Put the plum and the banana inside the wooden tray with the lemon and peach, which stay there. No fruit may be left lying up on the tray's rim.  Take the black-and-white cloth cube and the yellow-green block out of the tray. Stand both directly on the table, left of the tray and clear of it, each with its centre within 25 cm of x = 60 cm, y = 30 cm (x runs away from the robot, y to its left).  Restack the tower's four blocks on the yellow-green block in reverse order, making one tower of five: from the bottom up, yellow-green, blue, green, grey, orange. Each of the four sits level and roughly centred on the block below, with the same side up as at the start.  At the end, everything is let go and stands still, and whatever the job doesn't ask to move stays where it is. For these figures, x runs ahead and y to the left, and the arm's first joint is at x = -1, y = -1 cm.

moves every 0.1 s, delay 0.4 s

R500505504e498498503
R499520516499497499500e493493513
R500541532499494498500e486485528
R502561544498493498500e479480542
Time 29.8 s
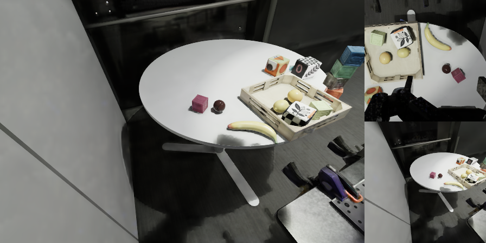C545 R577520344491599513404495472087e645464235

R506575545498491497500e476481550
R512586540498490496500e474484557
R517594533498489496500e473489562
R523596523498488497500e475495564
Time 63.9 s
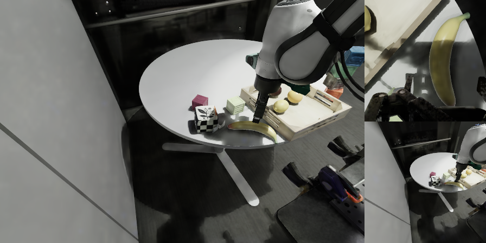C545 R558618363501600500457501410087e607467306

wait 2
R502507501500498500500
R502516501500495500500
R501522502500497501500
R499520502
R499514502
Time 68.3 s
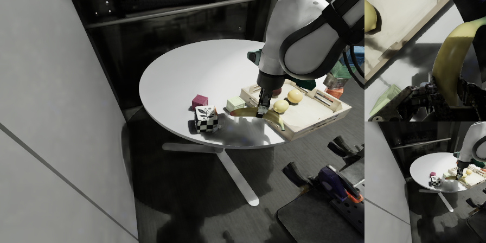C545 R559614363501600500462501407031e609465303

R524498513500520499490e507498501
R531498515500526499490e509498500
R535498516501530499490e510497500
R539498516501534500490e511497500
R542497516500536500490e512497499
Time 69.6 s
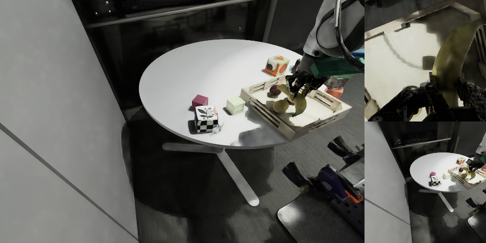C545 R599611378501600499400501506031e621462303

R518498500500516500490e504499498
R509499500500509500490e502499498
R503500499500503500490e501500500
hold
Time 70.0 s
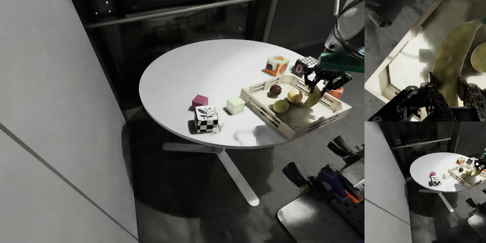C545 R614611380500600499413501549031e625462302

hold
hold
hold
R501514500
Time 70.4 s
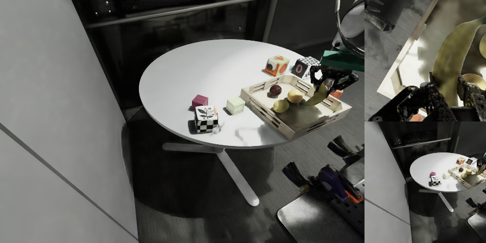C545 R617610380500600499419501559031e626461302

R500528500
R500525502
R499520503
R499514502
R499516500
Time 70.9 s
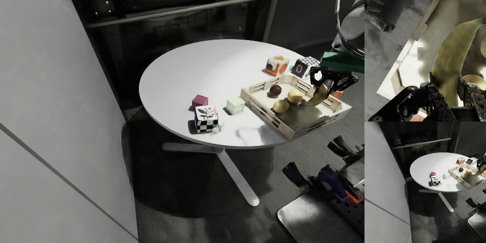C545 R618615379501600499419501559031e626462304

R499516502
R500511502
R500512501
R500511502
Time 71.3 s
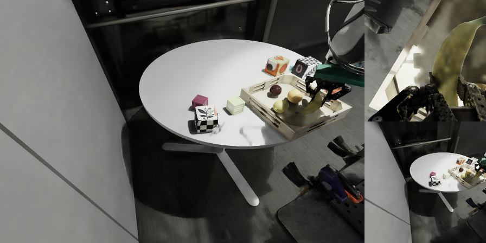C545 R617623379501600499419501559031e624466311

R499509502
R499507501
R499508501
R500509501
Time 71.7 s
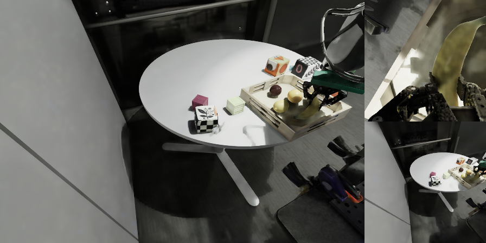C545 R618627380501600499419501559031e624469315

R500507501
R500504501
hold
hold
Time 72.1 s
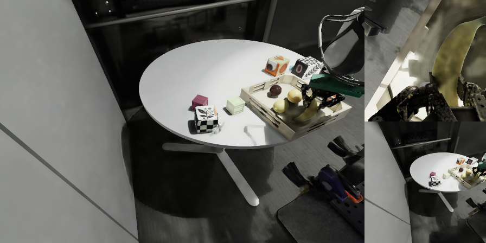C545 R617630380500600499419501559031e623470318

hold
R500501501500500500528
R500500501500500500528
R500499501500500500528
R500499500500500500521
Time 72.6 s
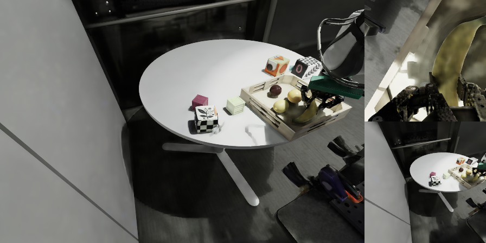C545 R618630380500600499419501559031e623471319

R500489499500500500512
R500479499
R500458498499500500527
R501446498499500499527
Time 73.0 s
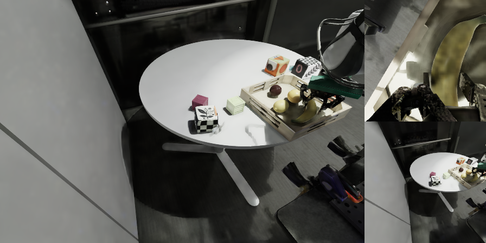C545 R617630380500600499419501559055e624470317

R506440503499499499524
R511444508500497499516
R518451517500495500508
R522454521499494500500
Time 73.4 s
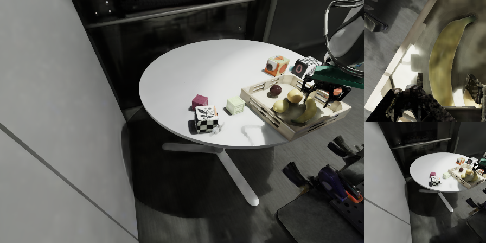C545 R617619381500600499419500559066e625466310

R525455522499494500500
R525454522499494499500
R514473511499497499500
R503493501
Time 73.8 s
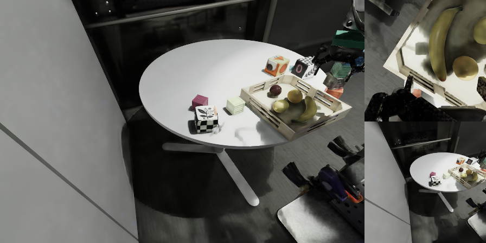C545 R623596386500600500416500554087e629458294

R498505497
hold
hold
hold
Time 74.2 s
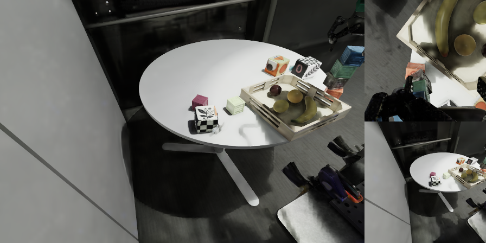C545 R630581393501600499413501549087e631457290

hold
R506497505500499500500e501500502
R520489516500495500500e503502508
R538481528500491500500e506504515
R548478533499490500500e508506520
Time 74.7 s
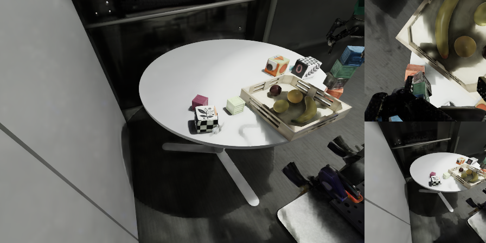C545 R630582393501600499413501549087e631457291

R543480528499491501500e509506519
R526488518499494501500e507504512
R508496506e503502504
R498501501
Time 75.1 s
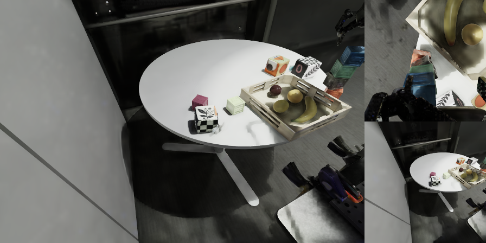C545 R642576400501600500409502541087e632458293

R498501500
hold
hold
hold
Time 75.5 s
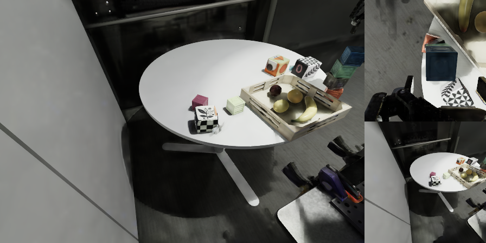C545 R651572406501600498406501534087e635460298

hold
R500510500
R500521499501499500500
R500527500
R499523500
R499512500
R499510500
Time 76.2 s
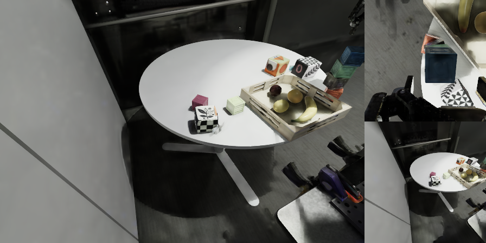C545 R651575406501600499406501534087e635460299

R500511500
R500512501
R500509502
R499507501
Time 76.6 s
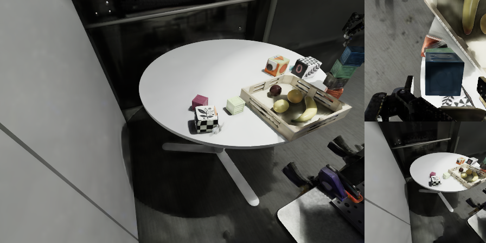C545 R651582406501600499406501533087e635461302

R499507500
R499508500
R500508501
R500505501
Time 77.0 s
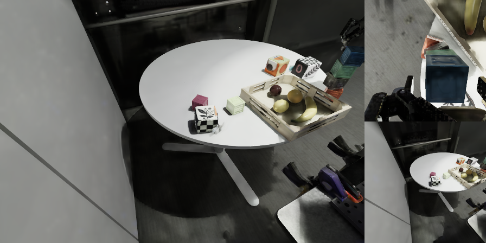C545 R651586406501600499406501533087e635462304

R500502501
hold
hold
hold
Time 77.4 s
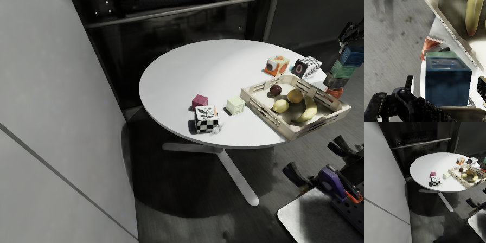C545 R651589406501600499406501533087e635463305

hold
R500500500499500500460
R500500500499500500460
R500500500500500500460
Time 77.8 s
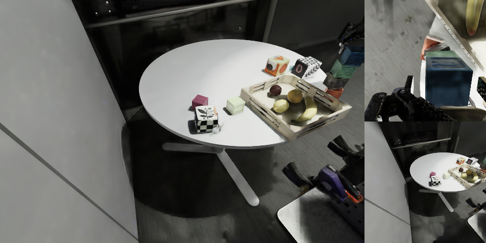C545 R651589406501600499406501533087e636463306

R500501500500500500460
R500501500500500500460
R500500500500500500460
R500489500500500500460
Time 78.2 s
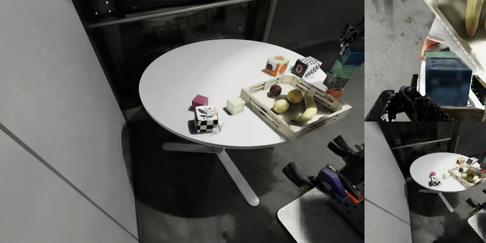C545 R651589406501600499406501533070e636463306

R500478500500500500460
R497471500500499500460
R494474499
R495489500
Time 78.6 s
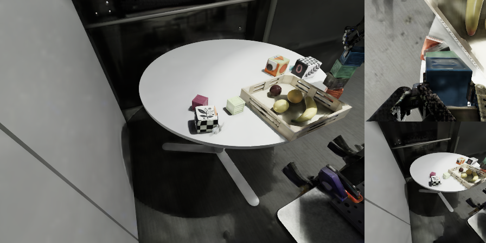C545 R651589406501600499406501533047e635463305

R499497500
hold
hold
hold
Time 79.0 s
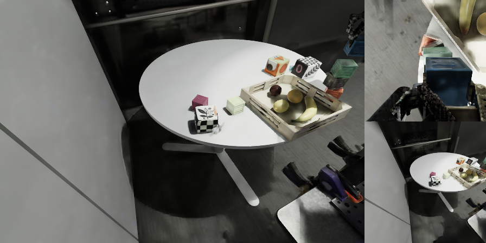C545 R650579406500600499405501532047e635461301

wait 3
R489503503500497500490e498501503
R459512510500491499490e491505511
R417524516500483499490e481510522
R382536515500478499490e470515530
R364541503500475500490e461519529
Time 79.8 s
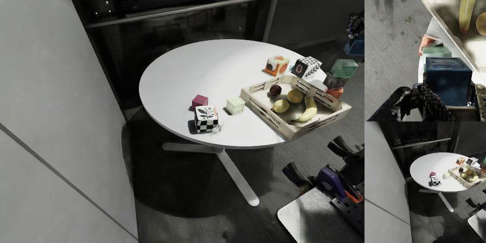C545 R649579406501600499405501532047e634461302

R359543486500473500490e455521524
R363542469500474500490e452522517
R381538460500477500490e455521510
R412530462500483501490e464517504
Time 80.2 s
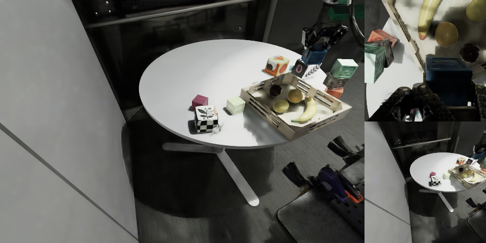C545 R610590411502600500400502503047e625465309

R451518476500490501490e479510502
R486506493500497501490e494504501
R502499502
R502499502
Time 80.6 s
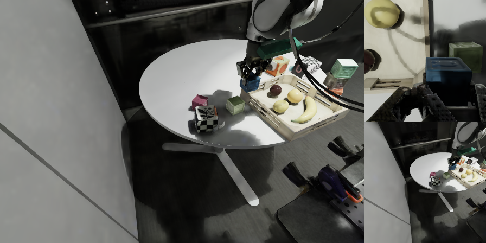C545 R550609395502600500407502463047e606474316

R498500498
R499500498
hold
hold
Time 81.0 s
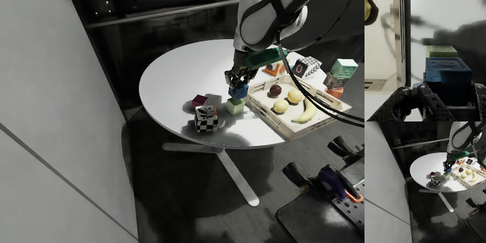C545 R547610393501600501408501461047e602476316

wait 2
R500504500
R500509500
R499511500
R499510501
R499507501
R499507501
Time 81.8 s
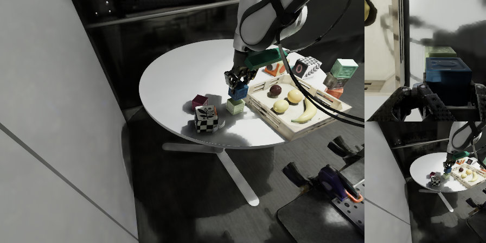C545 R546611393501600500408501461047e602476316

R499509502
R499507502
R499503502
hold
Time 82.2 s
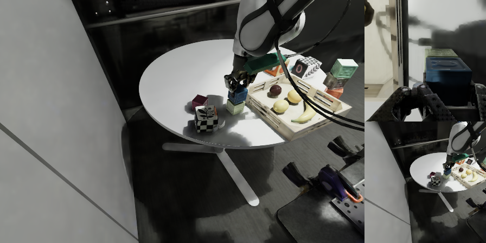C545 R546614392501600500408501461047e601477318

hold
hold
R500501501500500499540
R500500501500500499540
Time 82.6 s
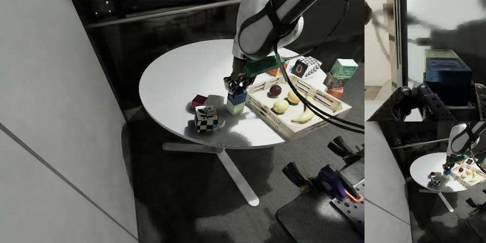C545 R546616393501600500408501461047e600478318

R500500500500500500540
R500499500500500500532
R501489500500500500524
R500479500500500500515
R501472498499500500507
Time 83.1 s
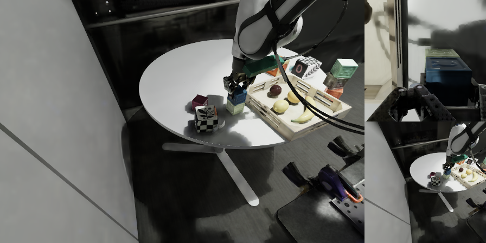C545 R546616393501600500408501461063e600478318

R501475497
R501488498
R501497499
R500502499
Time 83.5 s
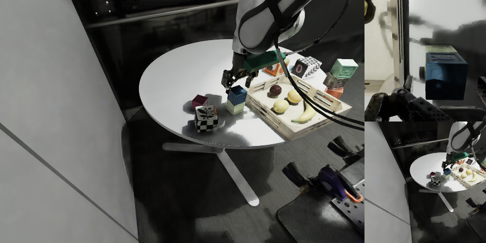C545 R546609393501600500408501461087e601476316

hold
hold
hold
R511498506500502500500e504499501
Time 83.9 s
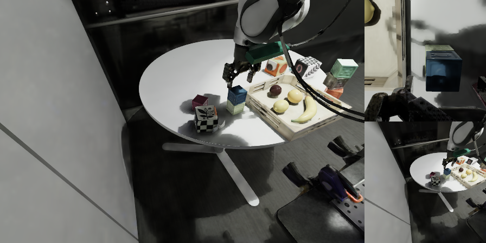C545 R546606393501600500408501461087e603474314

R541492522500507499500e515495502
R584484539501514499500e530489502
R620477544500520499500e542485498
R638475534500523500500e546483493
R643476520500523500500e545485489
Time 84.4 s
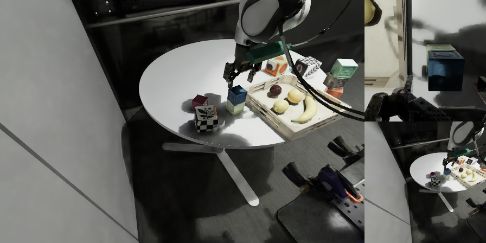C545 R552605397501600500406501466087e607473315

R639477504500522500500e541485484
R620480490499520501500e534488482
R588484484499516501500e523491483
R549491487500509501500e512494488
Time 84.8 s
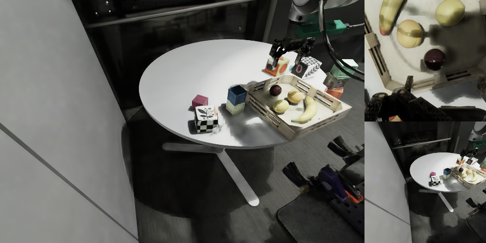C545 R602597412502600500400502495087e621468314

R514497494e503497494
R497500498
R497500499
hold
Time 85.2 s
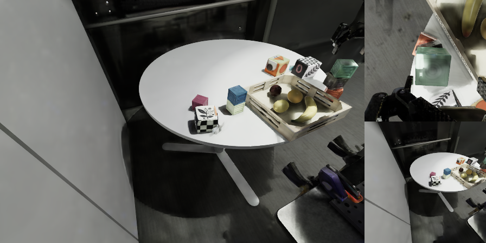C545 R651589408501600499403501524087e634464308

hold
hold
hold
hold
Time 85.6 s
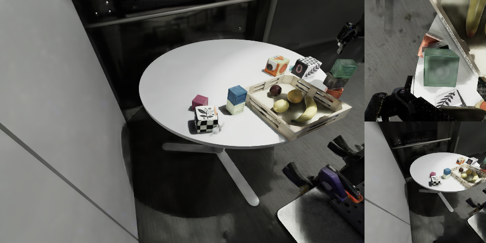C545 R651589407500600499403501523087e635464307

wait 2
R500511500500501499500
R500520500500502499500
R500522501
R501516502
R500510501
R500510501
R500510502
R499508502
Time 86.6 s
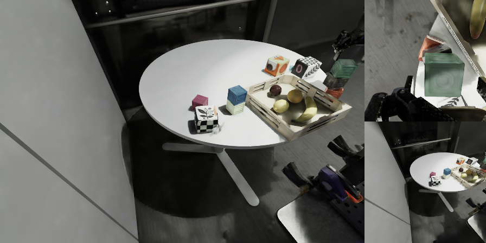C545 R651596407501600499403502525087e635465310

R499508501
R499508501
R500509501
R500505501
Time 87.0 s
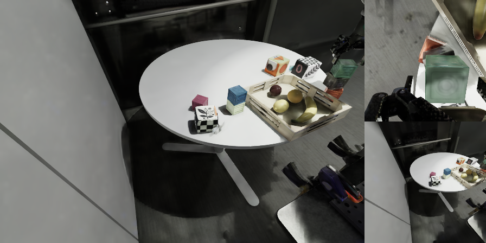C545 R651599407502600499403502525087e635466312

R499502501
hold
hold
R500500501500500501460
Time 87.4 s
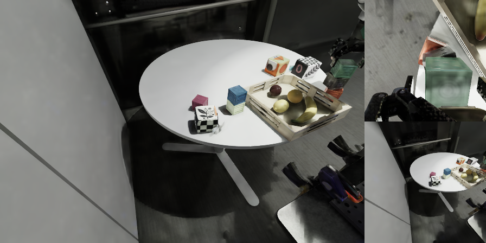C545 R651602407502600499403502525087e635467313

R500501501500500501460
R500501501500500501460
R499500500500500500460
R500500501500500500460
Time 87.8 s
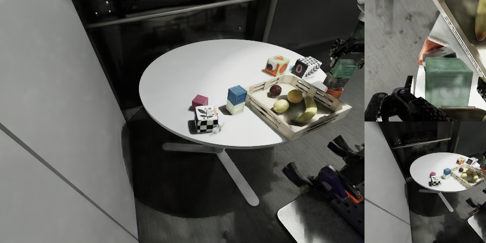C545 R651602407501600499403501526084e635467314

R501501500500500500460
R501490499499501500460
R501479499499501500460
R498472500500500500460
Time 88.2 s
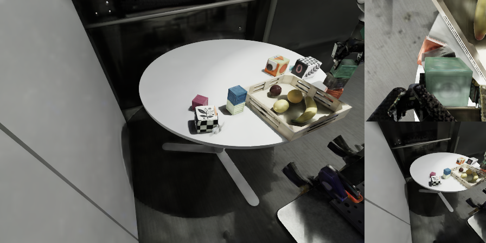C545 R650602407501600499403501525052e635467314

R494475500
R495490499
R499498499
R502501499
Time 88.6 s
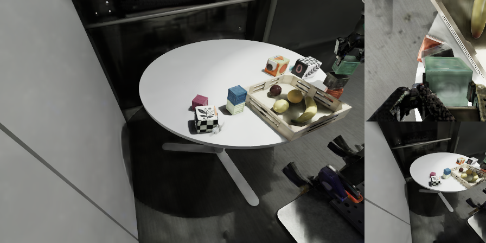C545 R650597408501600499403501526049e635466312

hold
hold
hold
R490501503500497500490e497501502
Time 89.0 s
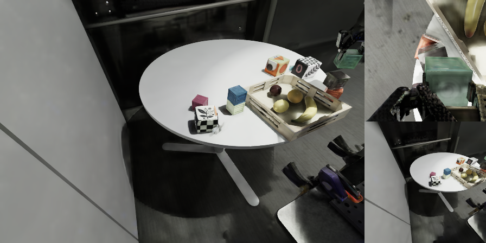C545 R649592408500600499403501526049e634464308

R459502508500491500490e489503505
R416503513500485499490e478505509
R381504509500480499490e468507510
R364506497500477500490e462508508
R361506482499476500490e459509504
R366506468499477500490e459509500
